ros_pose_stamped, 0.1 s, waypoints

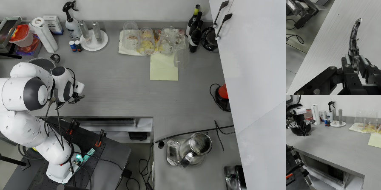R 333 117 115, 2 -1 -100, 65 76 1, 18. Camera -71 -490 1360, 42 16 -89, 36 -93 0
pose: {position: {x: 0.3329, y: 0.1170, z: 0.1149}, orientation: {x: 0.346, y: 0.938, z: 0.000, w: 0.009}}
gripper: {position: 0.0180}

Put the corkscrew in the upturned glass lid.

pose: {position: {x: 0.3572, y: 0.2108, z: 0.1538}, orientation: {x: 0.303, y: 0.953, z: -0.001, w: 0.000}}
gripper: {position: 0.0005}
